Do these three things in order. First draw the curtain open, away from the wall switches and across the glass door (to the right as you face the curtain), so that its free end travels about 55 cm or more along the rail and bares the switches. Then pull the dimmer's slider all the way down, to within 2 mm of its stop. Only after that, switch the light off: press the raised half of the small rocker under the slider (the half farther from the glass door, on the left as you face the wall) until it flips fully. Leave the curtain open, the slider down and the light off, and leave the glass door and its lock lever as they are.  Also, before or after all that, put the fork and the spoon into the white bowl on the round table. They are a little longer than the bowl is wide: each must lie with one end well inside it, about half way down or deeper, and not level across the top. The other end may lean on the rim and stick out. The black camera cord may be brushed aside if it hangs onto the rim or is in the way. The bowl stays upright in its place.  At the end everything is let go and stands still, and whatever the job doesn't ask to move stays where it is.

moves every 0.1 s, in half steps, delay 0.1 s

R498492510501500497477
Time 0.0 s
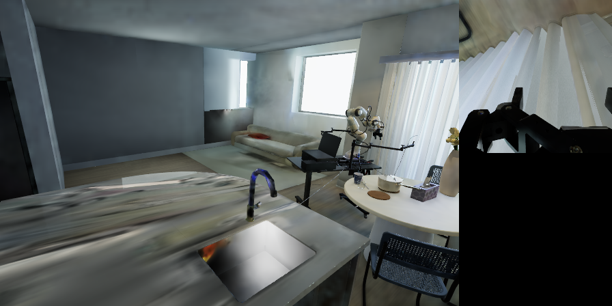C517 R999694999522597492485511598088e919590999

R496486520502502495477
R494466547503504488479
R490454565503504483489
R488436588505506478500
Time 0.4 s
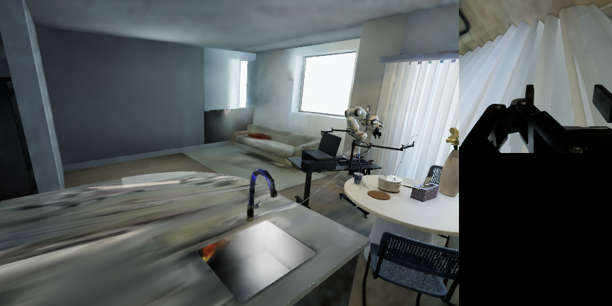C517 R999687999530595494487510599065e915592999

R487428597506508477500
R494422605507508474500
R497422604507508474500
R506420599507508472500
